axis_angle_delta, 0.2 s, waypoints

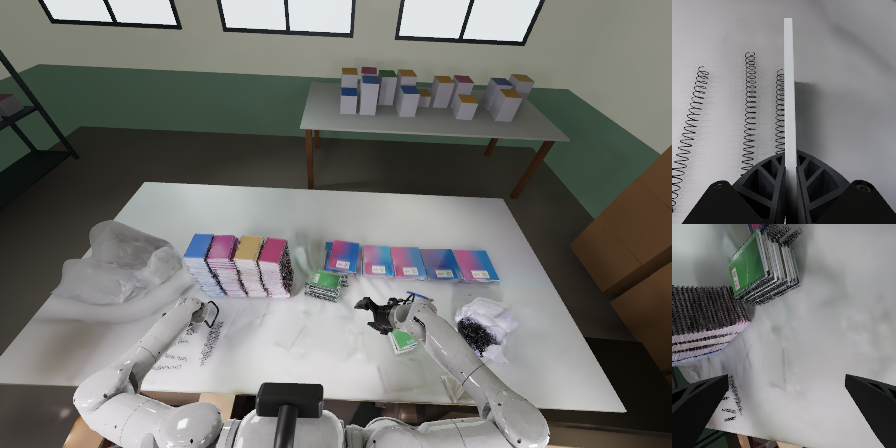R 410 -188 226, 36 61 -71, -36 -61 -71, 88. L 407 546 62, 12 50 -86, 99 -1 13, 6. Camera -57 -70 1206, 69 0 -72, 3 -100 3

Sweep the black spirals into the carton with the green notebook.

right position: 0.0 0.0 0.0; gripper: 9.0
left position: -4.2 0.4 -0.1; rotation: 0.10 0.99 -0.01 3.5; gripper: 0.3
